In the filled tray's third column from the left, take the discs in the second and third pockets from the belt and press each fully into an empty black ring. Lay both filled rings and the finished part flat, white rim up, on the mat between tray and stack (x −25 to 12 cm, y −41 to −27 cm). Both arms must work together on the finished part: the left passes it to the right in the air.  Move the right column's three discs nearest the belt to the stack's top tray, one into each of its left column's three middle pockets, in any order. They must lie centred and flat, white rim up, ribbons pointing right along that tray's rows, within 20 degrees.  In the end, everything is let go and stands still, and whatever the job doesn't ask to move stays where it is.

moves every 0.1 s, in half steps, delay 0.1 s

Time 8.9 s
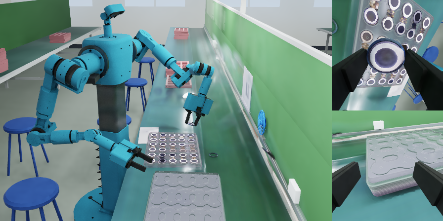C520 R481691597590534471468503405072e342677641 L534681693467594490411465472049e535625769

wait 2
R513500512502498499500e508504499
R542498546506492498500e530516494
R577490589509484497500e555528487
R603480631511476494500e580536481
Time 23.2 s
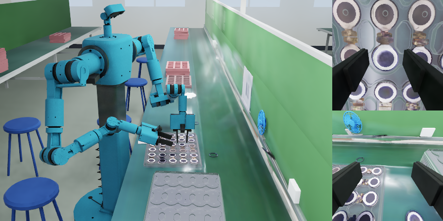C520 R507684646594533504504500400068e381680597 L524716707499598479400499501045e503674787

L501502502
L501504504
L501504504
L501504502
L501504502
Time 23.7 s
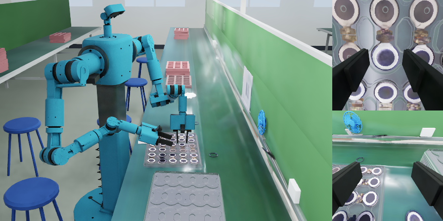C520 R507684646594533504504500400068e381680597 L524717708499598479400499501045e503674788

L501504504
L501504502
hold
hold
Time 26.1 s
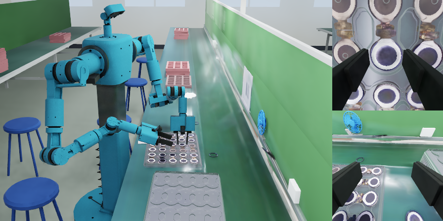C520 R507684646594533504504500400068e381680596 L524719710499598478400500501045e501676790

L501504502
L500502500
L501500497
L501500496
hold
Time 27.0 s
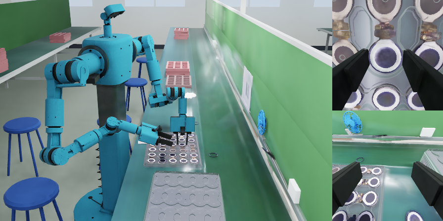C520 R507684646594533504504500400068e381680596 L524721709499598479400499501045e501676790

hold
hold
L500500500500500500494
L499500498500500500494
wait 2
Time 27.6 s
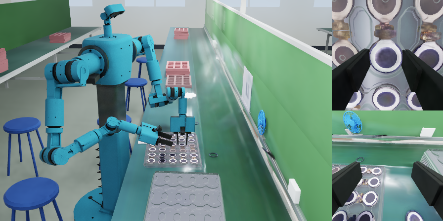C520 R507684646594533504504500400068e381680596 L524720709499598479400499501042e501676790

hold
L501496502
L501492502
L500488500
L497486499
L499472498
L501458497
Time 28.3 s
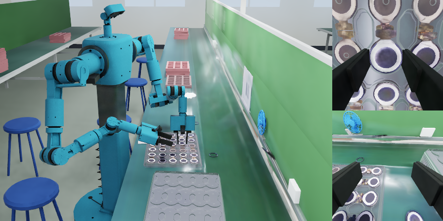C520 R507684646594533504504500400068e381680596 L524718710499598480400499501042e502675788

L527440492
L553424489
L537452491
L509488497e517488500
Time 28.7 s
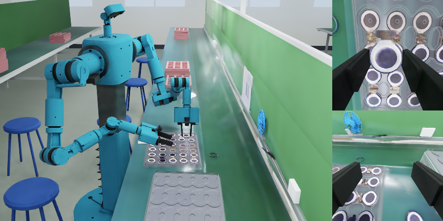C520 R507684646594533504504500400068e381680596 L531705708500598479400500500042e508670784

Le510496505
hold
hold
hold
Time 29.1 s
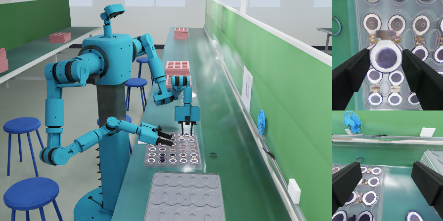C520 R507684646594533504504500400068e381680596 L531704708499598479400499501042e510668784

L507504495e506494498
L526510484502498499500e522482496
L551518475503494501500e540466494
L573524473503490501500e551454494
L592524477502486499500e557444494
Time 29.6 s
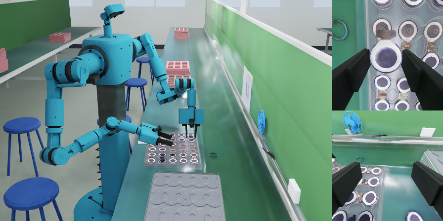C520 R507684646594533504504500400068e381680596 L538707703499598480400499498042e515663783

L605520483502484499500e560436495
L612514491502482499500e557434494
L608508499499480498500e548438497
L587502505497482499500e537452502
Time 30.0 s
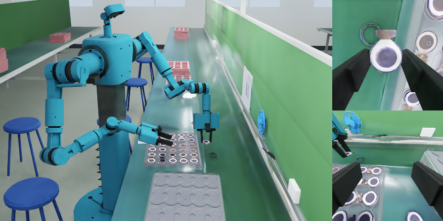C520 R507684646594533504504500400068e381680596 L560712700502598480401499485042e527651782

L555498504499488498500e522470501
L522498503e508488499
hold
hold
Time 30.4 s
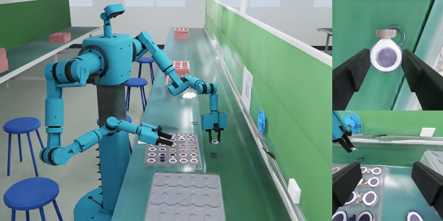C520 R507684646594533504504500400068e381680596 L570712700504598480402499478042e531645781

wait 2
L499520485e493502488
L495556462e479500461
L490560461e475500456
L491530482e488502479
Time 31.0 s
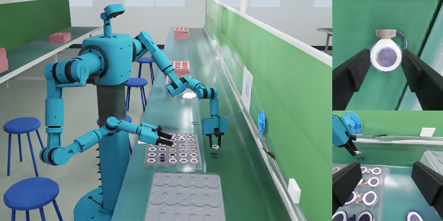C520 R507684646594533504504500400068e381680596 L570719696504598480403499477042e530644777

L497506497
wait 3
L497502499
L497502497
L499500496
L499500496
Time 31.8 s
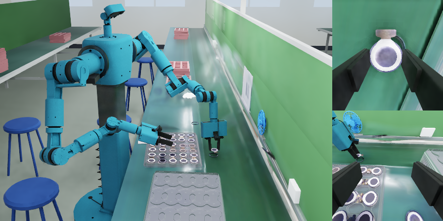C520 R507684646594533504504500400068e381680596 L569722694504598480403499478042e528644775

L497502497
L497502497
L499502496
hold
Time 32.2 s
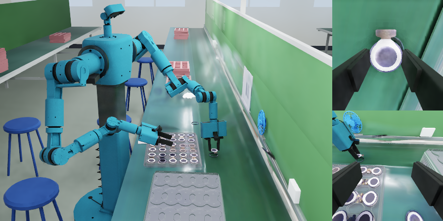C520 R507684646594533504504500400068e381680596 L569722694504598480402499478042e528644774

L499500496
L499502496
L497502497
L497502497
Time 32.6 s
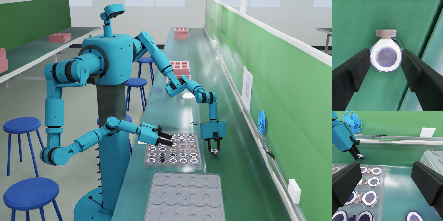C520 R507684646594533504504500400068e381680596 L568722693504598480402499478042e527644773

L498502494
L499500496
L497500497
hold
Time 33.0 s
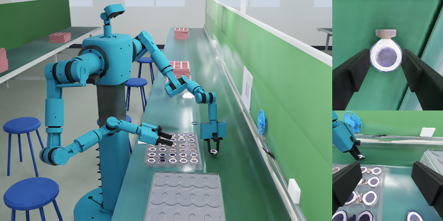C520 R507684646594533504504500400068e381680596 L568723692504598480402499478042e527644773

L499502498
L500504500
L500504500
L500504500
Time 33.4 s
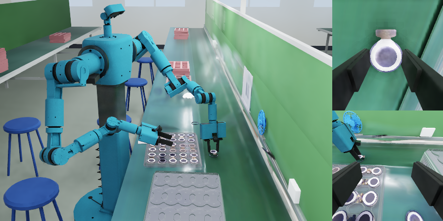C520 R507684646594533504504500400068e381680596 L567723692504598480402499478042e527644772

L500504500
L500504500
L500504500
L500504500
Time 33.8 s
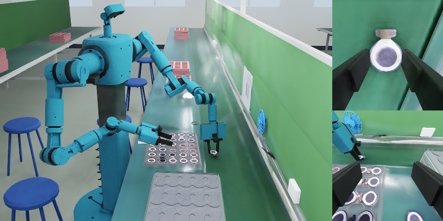C520 R507684646594533504504500400068e381680596 L567724692504598480403499477042e526644772

L500504500
L500504500
L500504500
L500504500
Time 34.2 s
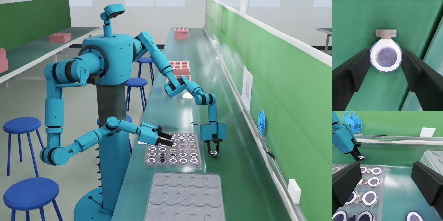C520 R507684646594533504504500400068e381680596 L568725692504598480403499477042e526645772

L500504500
L500504500
L500506500
hold
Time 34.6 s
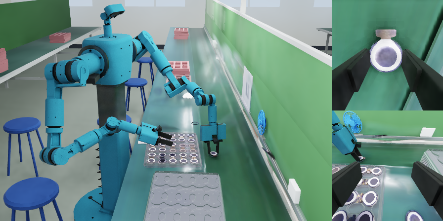C520 R507684646594533504504500400068e381680596 L568726692504598480403499478042e526645772

L500502500
L500504500
hold
L500502500
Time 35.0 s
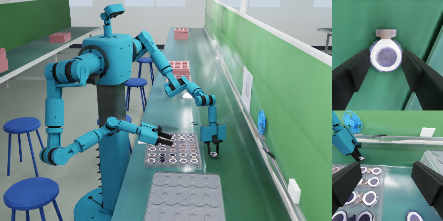C520 R507684646594533504504500400068e381680596 L568726692504598480403499478042e526645772

L500504500
L500504500
L500500500
L500500500
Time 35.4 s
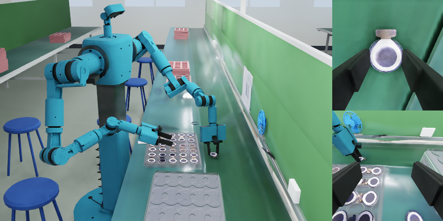C520 R507684646594533504504500400068e381680596 L568727692504598480403499478042e526645771

L498500501
L499498503
hold
hold
hold
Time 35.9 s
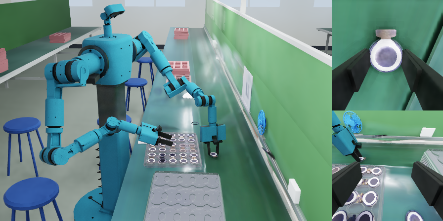C520 R507684646594533504504500400068e381680596 L568727692504598480402500478042e526645772

hold
L500500500500500500506
L500500500500500500506
hold
hold
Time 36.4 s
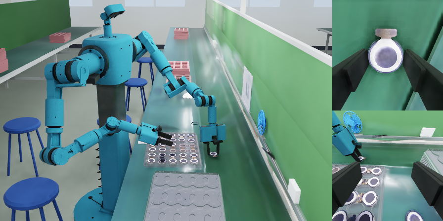C520 R507684646594533504504500400068e381680596 L567727692504598480402500478047e526645772

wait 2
L503492501
L508484504
L506484494
L501486480
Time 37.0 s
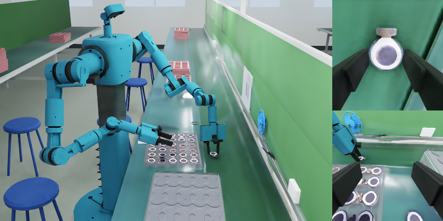C520 R507684646594533504504500400068e381680596 L568725692504598480402500478047e526645772

L502492487
L501496496
hold
hold
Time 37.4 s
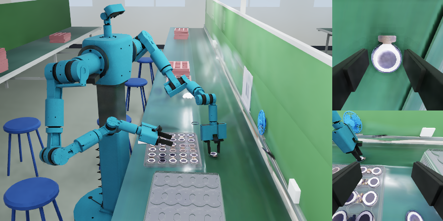C520 R507684646594533504504500400068e381680596 L568724690504598480402500478047e526643770

L500500500500500500475
L500500500500500500475
L500500500500500500486
hold
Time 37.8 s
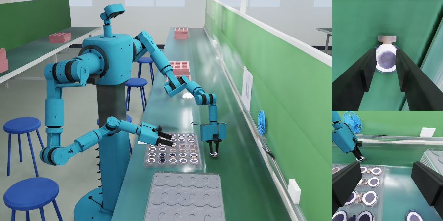C520 R507684646594533504504500400068e381680596 L568724690504598480402500478025e526643770

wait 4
L500502500
L500504500
hold
L498504501
L498504501
L500504500
L500504500
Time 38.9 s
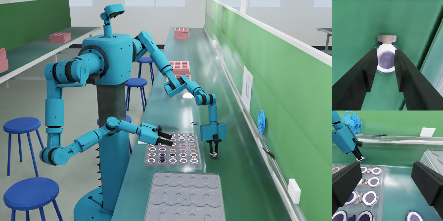C520 R507684646594533504504500400068e381680596 L568724690504598480402500478022e526643770

L498504501
L498504501
L500504500
L500506500
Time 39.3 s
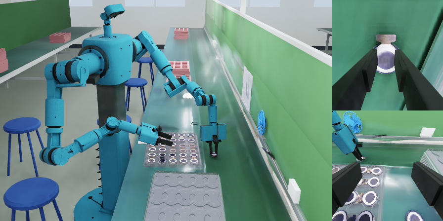C520 R507684646594533504504500400068e381680596 L568725690504598480402499478022e526643770

L498504501
L498504501
L498506501
L498504501
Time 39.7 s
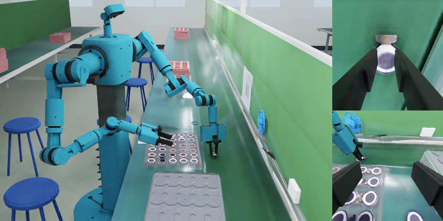C520 R507684646594533504504500400068e381680596 L568726690504598480402500478022e526643770

L500504500
hold
L500502500
L500504500
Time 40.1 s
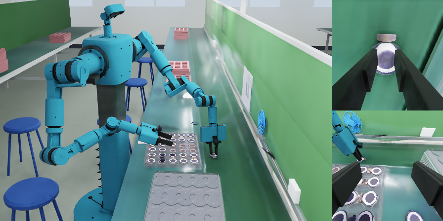C520 R507684646594533504504500400068e381680596 L568727691504598480402500478022e526643770

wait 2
L500500500
L500498500
L499498503
hold
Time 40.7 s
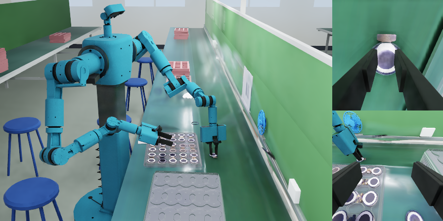C520 R507684646594533504504500400068e381680596 L568726690504598480402500478022e526643770

L503492503
L508482504
L505488502
hold
